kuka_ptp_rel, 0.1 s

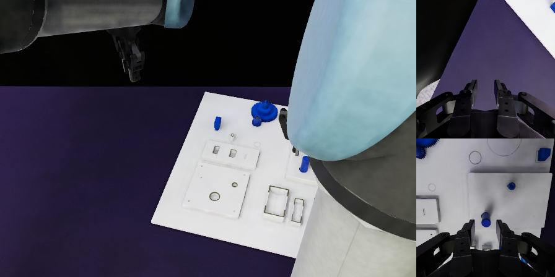R joints -191 -87 130 -133 -90 4, 428 -201 85, 0 0 -100, -27 -96 0, 32. L joints -201 -67 95 -118 -90 40, 620 158 128, 0 0 -100, -87 -49 0, 26. Camera -115 -3 713, 67 0 -74, -1 -100 0

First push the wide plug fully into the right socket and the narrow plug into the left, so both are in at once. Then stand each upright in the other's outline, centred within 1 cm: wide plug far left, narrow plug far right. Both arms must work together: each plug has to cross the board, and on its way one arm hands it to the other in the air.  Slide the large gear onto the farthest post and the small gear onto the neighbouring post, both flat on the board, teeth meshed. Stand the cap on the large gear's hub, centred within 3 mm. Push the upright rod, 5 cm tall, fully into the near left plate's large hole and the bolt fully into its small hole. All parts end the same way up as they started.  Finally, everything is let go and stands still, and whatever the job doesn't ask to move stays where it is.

R: PTP_REL {A1 -0.02, A2 0.11, A3 0.03, A4 -0.14, A5 0.00, A6 -0.01}
R: GRIP(32.0)
L: GRIP(26.2)
